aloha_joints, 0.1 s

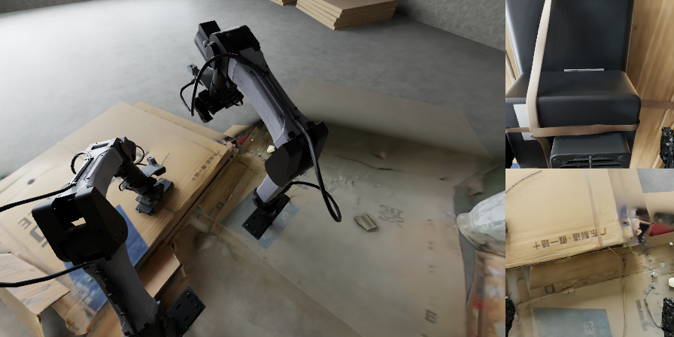R joints -15 77 99 -85 -5 -11, 272 -280 417, 47 -2 -88, -4 -100 0, 94. L joints -29 132 113 -74 0 43, 380 20 156, -6 3 -100, -95 -30 4, 94. Camera -120 1 795, 36 -42 -83, -76 -65 0
[-0.506, 2.309, 1.976, -1.295, 0.002, 0.754, 1.00, -0.254, 1.338, 1.732, -1.480, -0.094, -0.193, 1.00]

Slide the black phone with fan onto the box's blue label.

[-0.502, 2.308, 1.905, -1.177, 0.001, 0.730, 1.00, -0.254, 1.338, 1.732, -1.480, -0.094, -0.193, 1.00]
